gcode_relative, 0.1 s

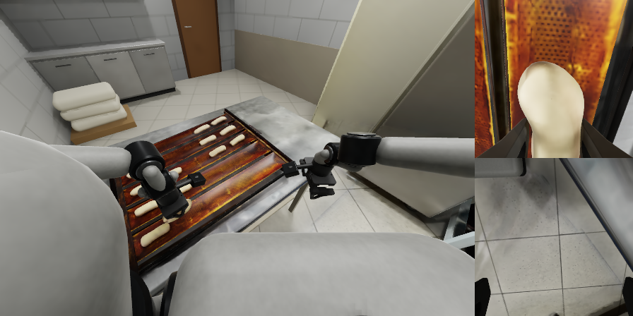R 361 -192 123, 3 -2 -100, 100 -1 3, 89. L 280 248 102, 1 -1 -100, -77 -64 -1, 33. Base. Camera 64 59 568, 69 0 -72, 0 -100 0

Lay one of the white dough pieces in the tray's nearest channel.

T2 G91 G1 X0.1 Y2.2 Z-5.4 A0.5 B0.3 C0.2 S31.8
